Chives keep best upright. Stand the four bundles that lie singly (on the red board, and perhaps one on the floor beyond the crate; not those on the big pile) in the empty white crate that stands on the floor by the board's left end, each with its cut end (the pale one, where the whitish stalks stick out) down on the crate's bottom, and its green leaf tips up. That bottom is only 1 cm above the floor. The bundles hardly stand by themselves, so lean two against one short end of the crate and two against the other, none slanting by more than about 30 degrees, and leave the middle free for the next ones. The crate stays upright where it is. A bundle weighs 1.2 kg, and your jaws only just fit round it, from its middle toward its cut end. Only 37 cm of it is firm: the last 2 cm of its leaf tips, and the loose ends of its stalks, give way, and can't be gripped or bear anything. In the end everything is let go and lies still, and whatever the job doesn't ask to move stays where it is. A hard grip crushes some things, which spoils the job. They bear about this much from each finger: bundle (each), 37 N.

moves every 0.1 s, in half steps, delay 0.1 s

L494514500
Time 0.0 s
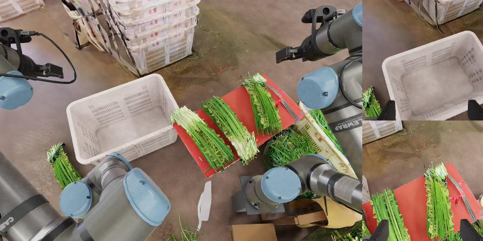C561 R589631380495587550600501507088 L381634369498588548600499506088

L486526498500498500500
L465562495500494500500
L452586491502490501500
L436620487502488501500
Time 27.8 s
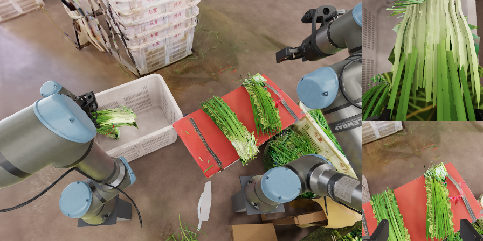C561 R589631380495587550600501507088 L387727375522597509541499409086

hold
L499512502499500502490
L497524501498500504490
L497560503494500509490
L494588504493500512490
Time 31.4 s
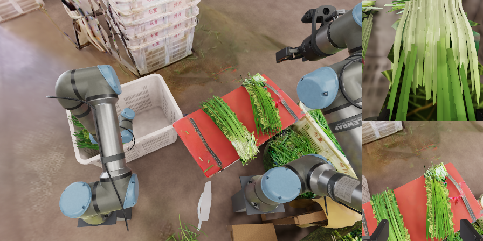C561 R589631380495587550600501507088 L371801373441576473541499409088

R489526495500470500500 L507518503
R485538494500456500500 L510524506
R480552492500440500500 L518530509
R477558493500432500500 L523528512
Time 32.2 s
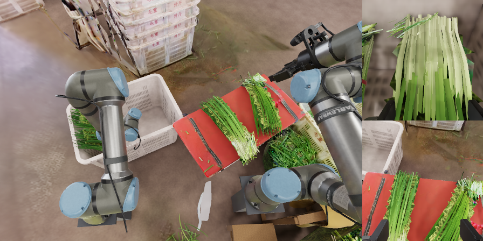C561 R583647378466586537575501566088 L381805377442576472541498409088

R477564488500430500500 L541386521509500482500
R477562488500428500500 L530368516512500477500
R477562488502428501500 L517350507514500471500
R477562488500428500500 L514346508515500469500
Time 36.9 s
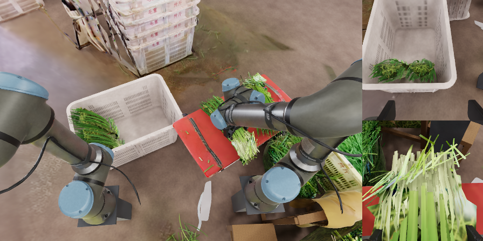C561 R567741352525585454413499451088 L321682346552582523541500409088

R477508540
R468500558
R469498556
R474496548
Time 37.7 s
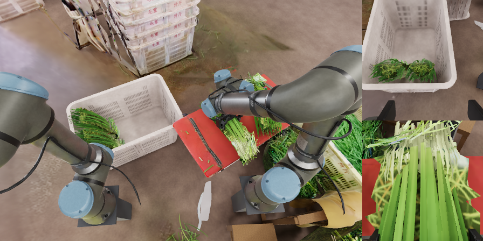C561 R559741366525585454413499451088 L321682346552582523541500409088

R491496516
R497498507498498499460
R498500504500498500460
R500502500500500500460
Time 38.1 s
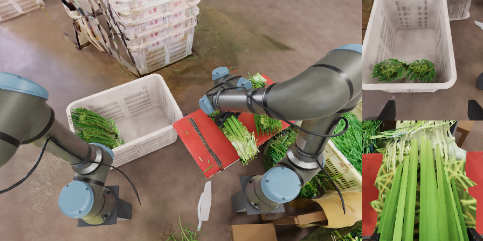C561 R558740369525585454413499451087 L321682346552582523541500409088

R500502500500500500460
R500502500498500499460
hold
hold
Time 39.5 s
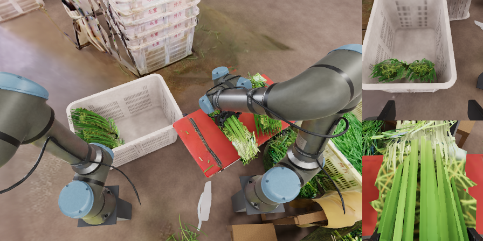C561 R558739369526584453413499451087 L321682346552582523541500409088

R497416503502504501490
R497400501504508502490
R484394507506522502490
R476400512507532503490
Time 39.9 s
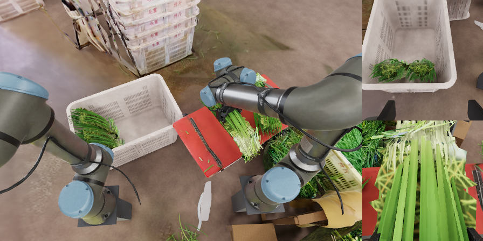C561 R558724369524585453411499454087 L321682346552582523541500409088

R447424524507540503490
R430440530509542504490
R398474545508544501490
R382492551508544501490
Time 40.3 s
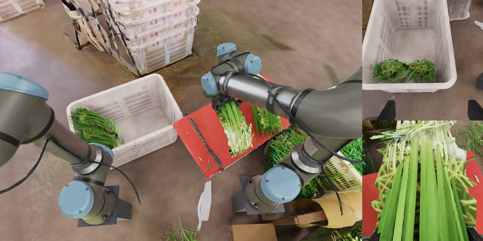C561 R548711373511588453403499476086 L321682346552582523541500409088

R360512562508542501490
R354518562510542502490
R349524564509542499490
R351524565510544497490
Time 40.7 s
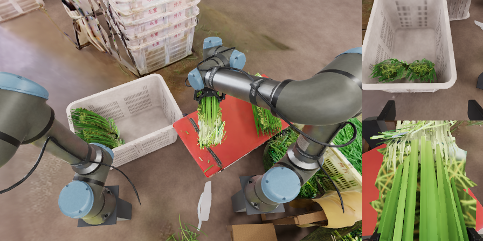C561 R524713384498590457400500503086 L321682346552582523541500409088

R350522566510542497490
R351522565510542497490
R351522565507542499490
R351524565508544497490
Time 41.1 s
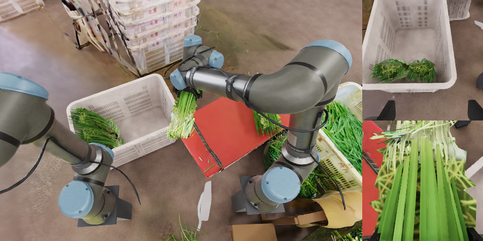C561 R497717395490593464405501530086 L321682346552582523541500409088

R350524566508544497490
R351522565508542497490
R353522565508542497490
R351522565507542494490
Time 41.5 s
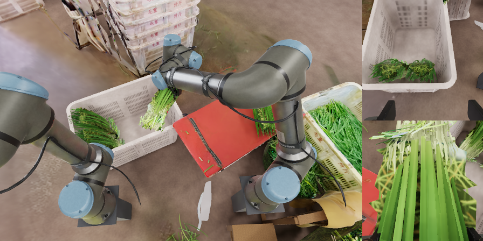C561 R470722407483595472416501555086 L321682346552582523541500409088

R359522561507540494490
R368520559505538493490
R394516548504532495490
R411512539503526497490
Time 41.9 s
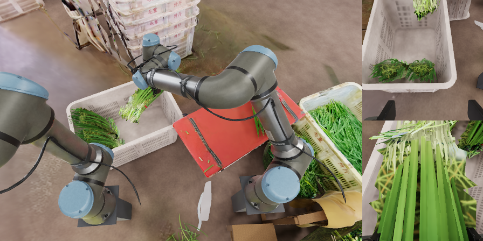C561 R443726419481596481434502575086 L321682346552582523541500409088

R443508524503516499490
R459504516503510499490
R482500508
R490498503
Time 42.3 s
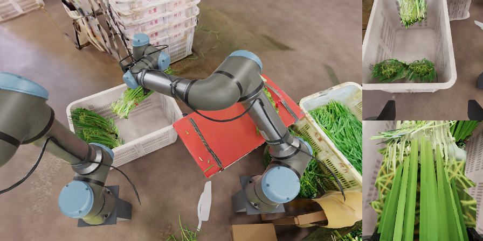C561 R436728422481597484440501580086 L321682346552582523541500409088

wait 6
R498510504
R498522504502500496490
R497560507505500493490
R498588510507500488490
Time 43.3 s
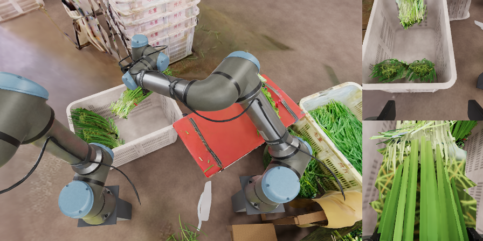C561 R435730423482597485441501580086 L321682346552582523541500409088

R497620514510500487490
R496632516511500483490
R496638516514500482490
R498634516515500480490
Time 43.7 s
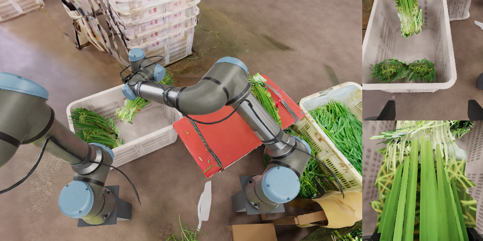C561 R434751426490599491441501580086 L321682346552582523541500409088

R505622515519500475490
R507612516520500471490
R514598512525500465490
R519590512527500459490
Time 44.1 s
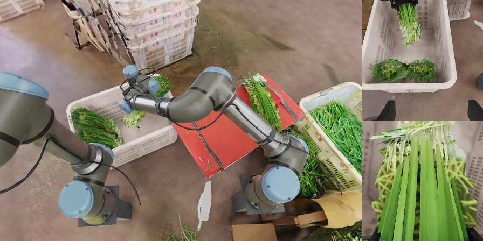C561 R434772428506600503441501581086 L321682346552582523541500409088

R524580514530500458490
R527574519529498460490
R532570522528498462490
R532566522526500463490
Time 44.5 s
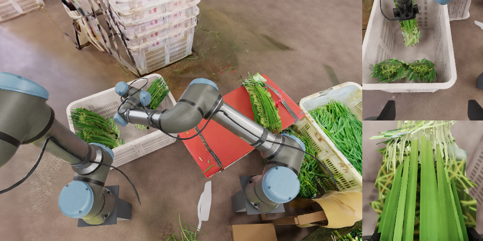C561 R438787431531593521441501580086 L321682346552582523541500409088

R528556516521500470490
R521548511516500476490
R513538505510500487490
R506532502506500491490
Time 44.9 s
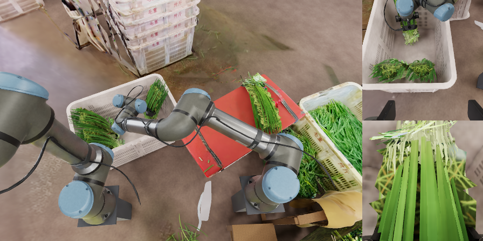C561 R443796434546583533441501580087 L321682346552582523541500409088

R504526500
R504526500502500494490
R504520500
R503514499
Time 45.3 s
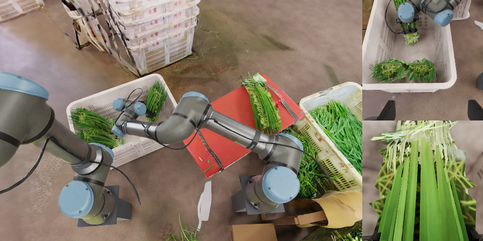C561 R443800434548581534441501581087 L321682346552582523541500409088

R503508499
R504506500
R504504500501500498514
R504504500
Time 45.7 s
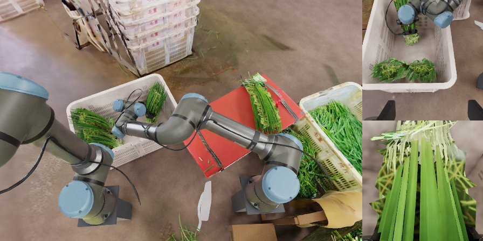C561 R443802434549580535441501581087 L321682346552582523541500409088

hold
hold
R505504498
R503504497
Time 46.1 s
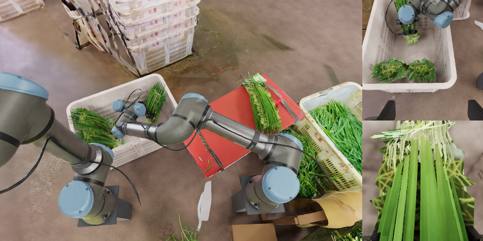C561 R443801434549580535441501581088 L321682346552582523541500409088

R503504499
hold
hold
hold
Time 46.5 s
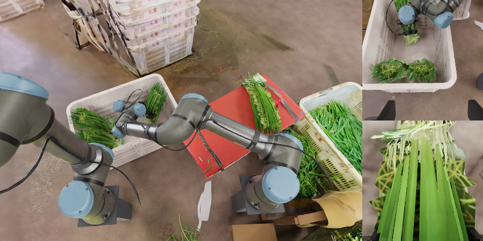C561 R443802434549580535441501581088 L321682346552582523541500409088

R499504497
R499508497
R493518495
R490524492
R482528486
R479526483
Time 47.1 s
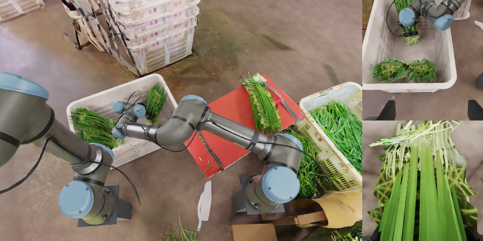C561 R442805433549580535441501581088 L321682346552582523541500409088

R460504471
R447484461
R440446456498506504500
R447426459496510505500
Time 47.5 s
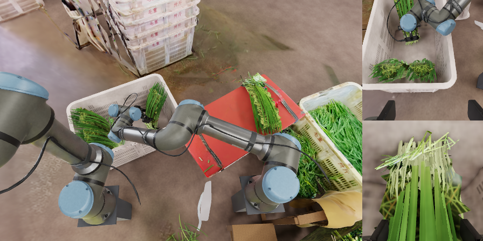C561 R433804427549580534441501581088 L321682346552582523541500409088

R467386469494522510500
R474360479491528516500
R488342487492536520500
R492342488492536520500
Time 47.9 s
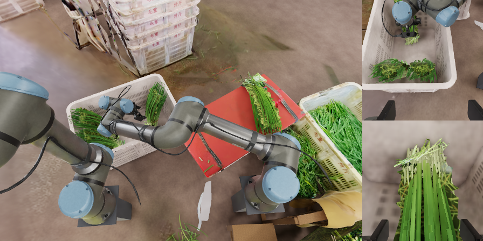C561 R429785422548584524453501588088 L321682346552582523541500409088

R494340489492536519500
R494338489492536519500
R496340490494536521500
R500342489497538523500
